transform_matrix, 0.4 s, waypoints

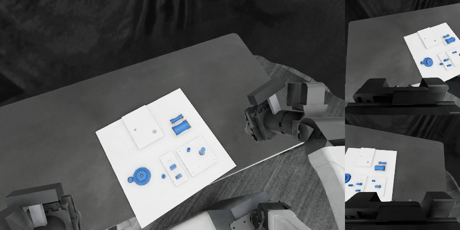R 251 -323 176, 60 8 -80, 16 -99 3, 41. L 239 236 173, 55 -15 -83, -26 -97 0, 30. Camera 147 0 762, 38 -18 -91, -43 -90 0
right matrix: 0.783 0.161 0.601 0.251 0.144 -0.987 0.077 -0.323 0.605 0.027 -0.796 0.176; gripper: 0.041
left matrix: 0.797 -0.260 0.545 0.239 -0.214 -0.966 -0.147 0.236 0.565 0.000 -0.825 0.173; gripper: 0.030

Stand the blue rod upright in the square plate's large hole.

right matrix: 0.820 0.176 0.544 0.238 0.141 -0.984 0.106 -0.316 0.554 -0.010 -0.832 0.173; gripper: 0.042
left matrix: 0.796 -0.261 0.545 0.239 -0.215 -0.965 -0.149 0.236 0.565 0.002 -0.825 0.173; gripper: 0.032
